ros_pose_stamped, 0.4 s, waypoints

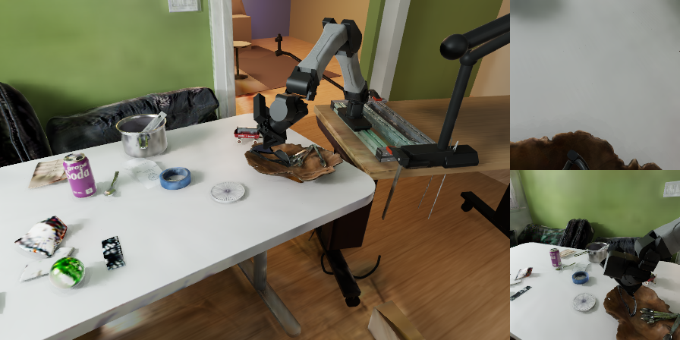R 396 234 82, 62 -37 -69, -11 -92 39, 3. Camera 566 1168 566, -12 -85 -52, -99 14 0
pose: {position: {x: 0.3961, y: 0.2339, z: 0.0817}, orientation: {x: 0.920, y: 0.015, z: 0.333, w: 0.205}}
gripper: {position: 0.0035}

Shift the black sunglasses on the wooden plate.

pose: {position: {x: 0.3986, y: 0.2186, z: 0.0805}, orientation: {x: 0.913, y: -0.089, z: 0.310, w: 0.251}}
gripper: {position: 0.0000}
